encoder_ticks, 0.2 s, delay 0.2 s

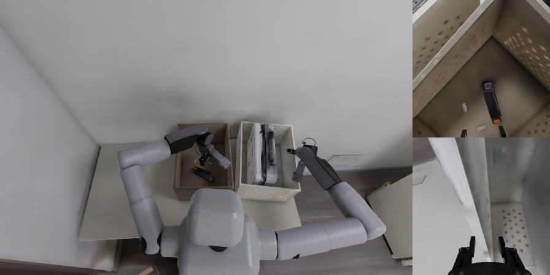R joints 121 78 -127 -100 -50 -41 42, 501 -420 220, 55 -11 -83, 20 98 0, 39. L joints -111 24 118 -89 -28 14 -67, 442 54 198, 5 -8 -100, -75 66 -8, 54. Camera -115 29 1286, 54 3 -84, 4 -100 -1
3428,2930,598,914,1477,1587,2531,39,779,2320,3392,1034,1733,2204,1283,54

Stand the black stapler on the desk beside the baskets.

3428,2930,598,914,1477,1587,2531,40,869,2359,3414,1072,1684,2243,1318,54
